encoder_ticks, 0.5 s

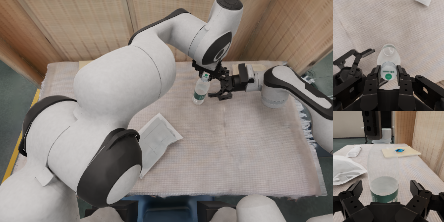R joints 101 -85 -109 -110 -6 124 -149, 579 -197 134, 2 97 -26, 100 -3 -1, 85. L joints -25 33 -14 -84 9 116 122, 573 -166 228, 0 0 -100, 46 89 0, 28. Camera 144 -14 873, 39 2 -92, 0 -100 -2
3193,1082,804,794,1975,3464,358,85,1768,2422,1883,1097,2149,3363,3431,28

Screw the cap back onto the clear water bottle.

3147,1100,819,841,1975,3367,354,85,1767,2416,1885,1119,2143,3330,3409,70
